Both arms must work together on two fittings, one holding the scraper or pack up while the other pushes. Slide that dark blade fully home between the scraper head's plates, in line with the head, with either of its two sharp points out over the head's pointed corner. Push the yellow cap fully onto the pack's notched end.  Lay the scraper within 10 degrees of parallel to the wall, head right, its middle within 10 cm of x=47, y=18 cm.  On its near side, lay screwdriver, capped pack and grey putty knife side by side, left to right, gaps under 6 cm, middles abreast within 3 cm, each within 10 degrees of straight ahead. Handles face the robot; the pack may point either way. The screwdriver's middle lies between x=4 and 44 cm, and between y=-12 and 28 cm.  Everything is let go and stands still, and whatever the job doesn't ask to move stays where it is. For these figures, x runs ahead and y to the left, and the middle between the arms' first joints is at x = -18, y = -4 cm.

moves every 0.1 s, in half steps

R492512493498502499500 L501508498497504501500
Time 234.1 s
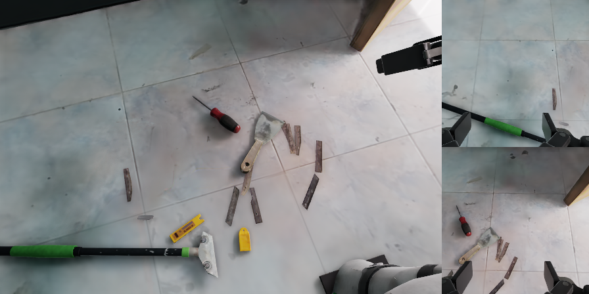C567 R564595326486587548595499530090e590555176 L392598273486589544596500529090e449554134

R483522488496504501500 L501516498496510501500
R465542477492508500492 L502528494491520501494
R450556465489512501492 L502540492489528503494
R442564459489512501492 L502544492487532502494
R437568455489514503493 L504548493485534502494
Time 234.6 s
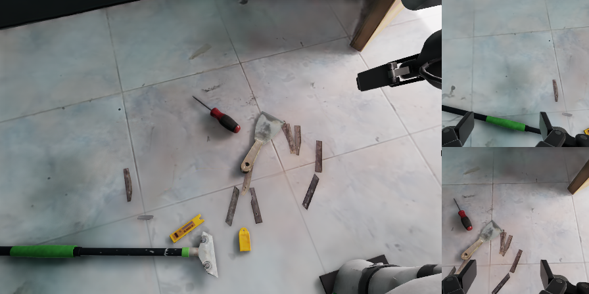C567 R558604322490590543597499525082e589555176 L392604272490591541598503518084e447554135

R437568453489514503494 L504548493485534502494
R437566453490514505494 L504548493483536501495
R451548462492510504500 L504536495487528502500
R453548462494510505494 L502536494487528502496
R449550461492512504494 L502538494486530504495
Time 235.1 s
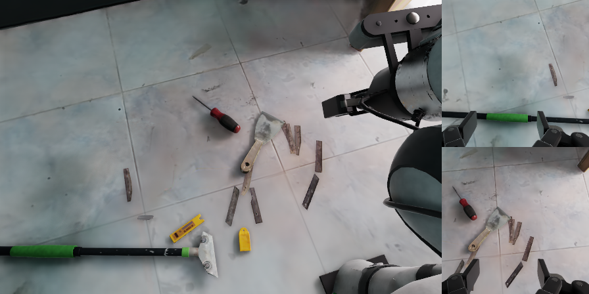C567 R549616315493593536598500517073e588555176 L393612271496594535600504501076e442551136

R442558459492514506494 L503544490484534503495
R452546466494512505500 L502536492487528502500
R451550468492512504493 L502536494487528502495
R448554467492512504493 L502538494487530502495
R440564464490512505493 L500544492486534504495
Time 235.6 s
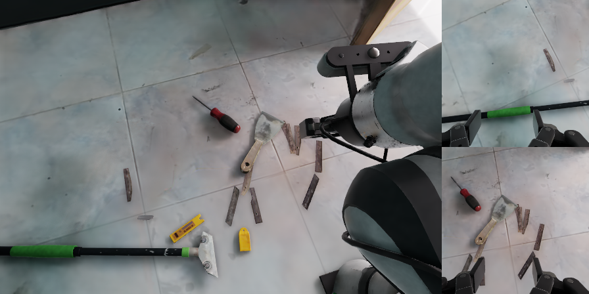C567 R541626309496595532600501510063e589555176 L393619270500596528599505484069e438548139

R448554471491510503500 L500536492489528503500
R446556471489510503494 L502538492487528502495
R443560467489512503494 L502538492487530502495
R436566463486514504494e482462536 L502544492484534503495
R448556471489510503500e482468530 L500536494487528502500
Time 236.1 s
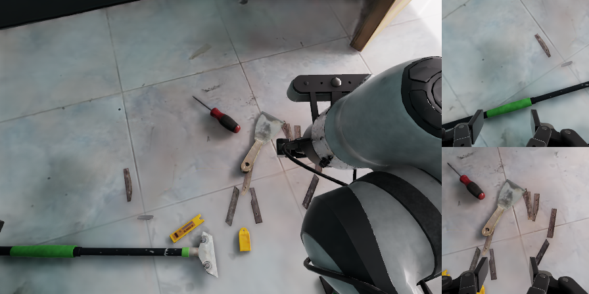C567 R532636302498596526600502503057e588550180 L394626268502598521595505468063e434545142

R448558471489510503494 L500538494487528502495
R447560469489512503494 L500540494487530502495
R439568462486514504494 L499544491485534502495
R447556469489512503500 L500536494489528503500
R446558466488512505493 L499538496489528503500
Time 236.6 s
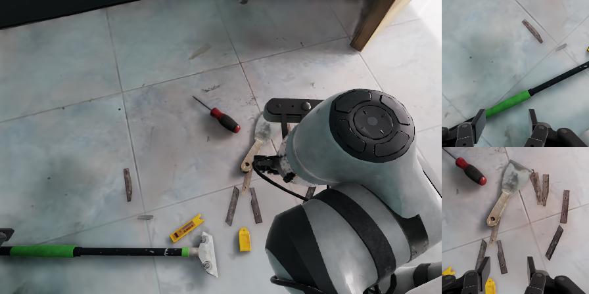C567 R524647297500598520600501496051e584544187 L395633267504599513588502453058e430541146

R442560465486512504493 L499540496489532503500
R435566461486514504493 L500544494489534503500e457484529
R443552467487512502500 L499538497491528501500e462488522
R437554466486512504494 L501540498494530500500
R432556464484512505494e446460571 L500542500496532501500
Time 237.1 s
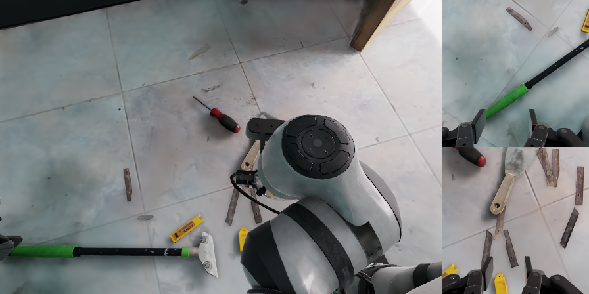C567 R517658291501599515599501489041e579538196 L395640265506600506579499439058e425539150

R427564460484514505494e439460581 L499548497496536501500
R441552469487512502500 L499540497496528501500
R442554471487514502494 L501542498496530499500
R439558473484516503494 L499544497498532499500
R432564468482516505494 L499550497498536499500
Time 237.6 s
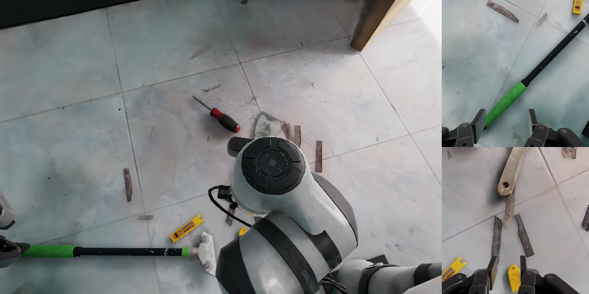C567 R508668284502600509599500483032e571532208 L395647263507600502567497426058e422537154

R441554473484514503500 L500542500498530499500
R445562474484512503500 L501548498496534501500
R448570479486512504500 L501556496496540501500
R459564485489510503500 L501552496496538501500
R468562488489508503500 L502564494496542499500
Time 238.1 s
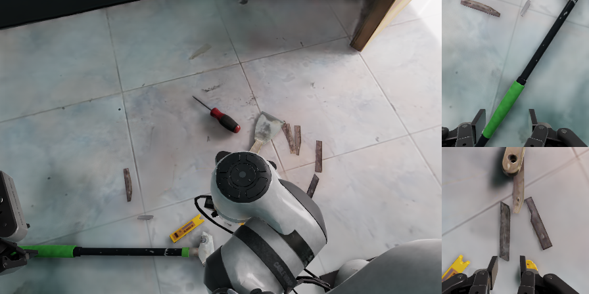C567 R501680280502600504597499477032e561529225 L396656262508600498551494414058e418535160

R475554494491504503500 L500570492494548498500
R479536500492504504500 L500580492494554498500
R482520498494504505500 L501580490492554498500
R484508499495502503500 L500564494494542500500
R487500502 L497556495493536502500
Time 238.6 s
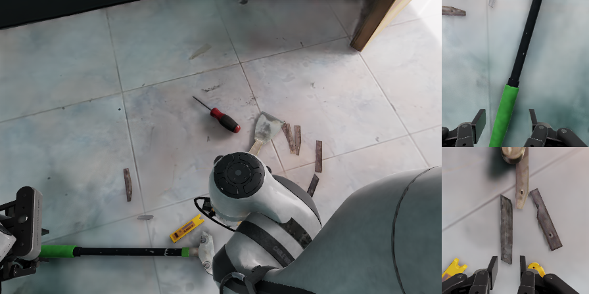C567 R499686279500600499597500476032e558529240 L397669260509599492525490404058e414531171

R490496505 L497546497495532503500
R492496504 L497542497497530501500e482494551
R496498505 L497536497498528499500e482496543
R499498504 L497530497498524499500
L499526497498522499500
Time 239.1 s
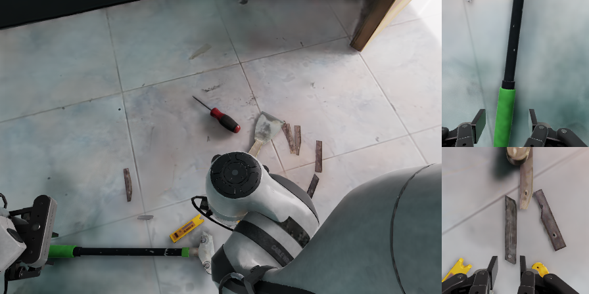C567 R498685279500600500597500475032e558529240 L397675259508599489510488401058e413530180

L496524499500520500500
L496524499500518500500
L496526499499518502500
L498520499499514502500
L498516499499512502500
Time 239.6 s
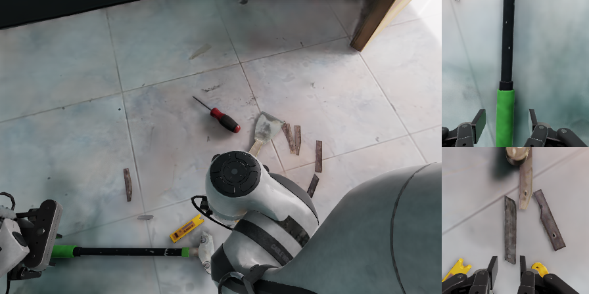C567 R498685279500600500597500475032e558529240 L397678259507599488503487401058e412529185

L498510499500508500500
L498506499500506500500
L497504501
L499504502
hold
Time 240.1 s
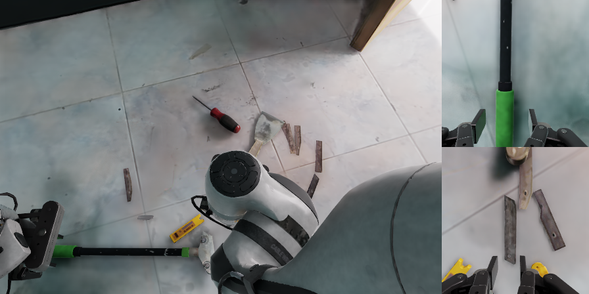C567 R498685279500600500597500475032e558529240 L397679258507599487501487401058e412529186

hold
hold
L498500499500502500495
hold
hold
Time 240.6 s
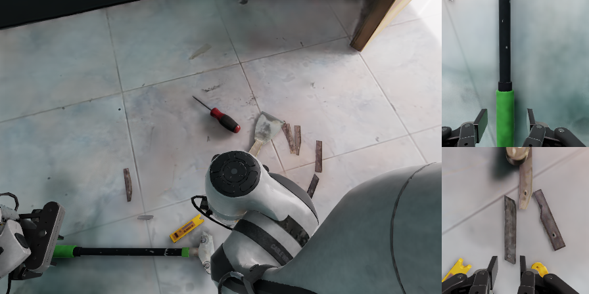C567 R498685279500600500597500475032e558529240 L397679258506599487499487401054e412529186

hold
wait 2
R500504500 L499504502
R500508500 L499506502
R500520500 L500518500
R499530497499504502500 L500528500
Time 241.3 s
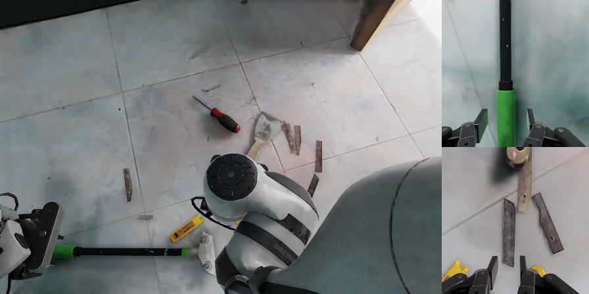C567 R499686280503600503597498477032e559529243 L397680259506599488499488401054e412529188

R494536494496506505500 L503538499
R490538486491508508500 L505544497
R490530486489506507500 L508534496
R486522485491504508500 L506532495
R483514486496502505500 L508528496
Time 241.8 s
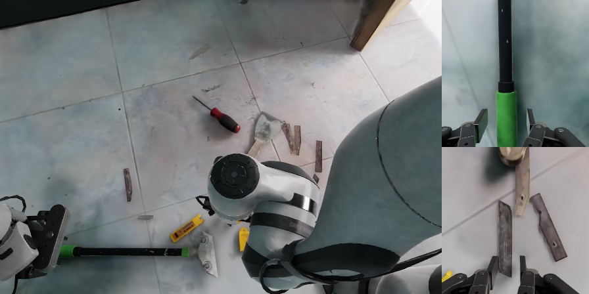C567 R500691280502600500597498475032e560531257 L396686259505599488498488401054e414528197

R485508487 L507526498
R489506488 L507526498
R490504491 L508524496
R492504491 L506522495
R492506493 L506518495498496499490
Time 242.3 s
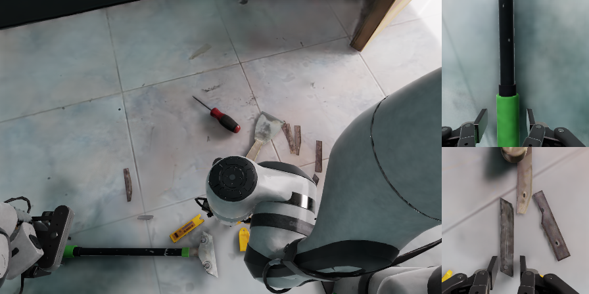C567 R499692280502600501597499475032e560531259 L396690259506599487498488401054e417529205

R492506493 L506514495498496499490
R492506491 L506510495501496498486
R494506492 L507506498501496498495
R494506492 L507504498
R494506494 L509502497
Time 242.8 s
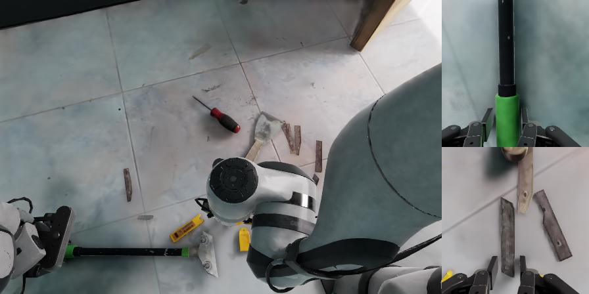C567 R499692280501600501597499475032e559532260 L396691259505599487498487401039e419529208

R494506492 L509502497
R495506494 L509502497
R497504497 L508502496
R499504497 L506502495
R499504496 L503502497
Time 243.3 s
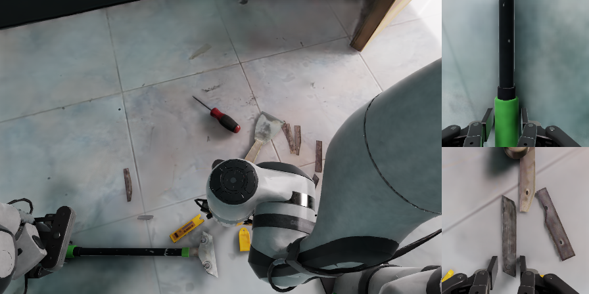C567 R498693280500600501597500475032e559532261 L397691259506599487500487401039e419529208

R499504496
R501504496
R501504496
R501504496
R501504496
R501504496
R501504496
R501504496
R501504496
R501504496
R501504496
R501504496
R501504496497500501495
R501504496497500501495
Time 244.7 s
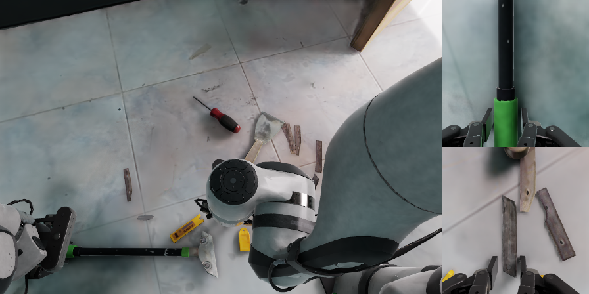C567 R498693280500600501597500475030e559532261 L397691258506599487499487401039e419529208

R501504496497500501491 L499500502500500500495
R500500500500500500495 L500500500500500500495
hold
R500490500
R500490500
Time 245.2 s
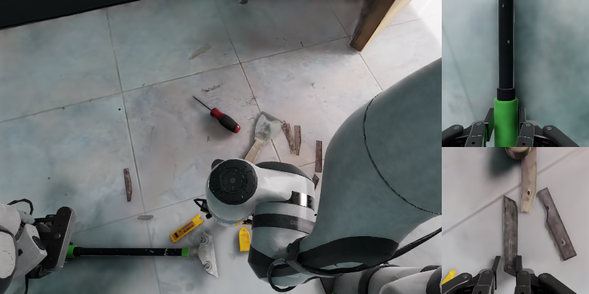C567 R497693279500600501597500474023e559532261 L397691258506599488499488401035e419529208

R502492501
R505494504
R508494509501498498495 L500500500500500500494
R508494509501498498495 L500500500500500500494
R508494509501498498492 L500500500500500500493
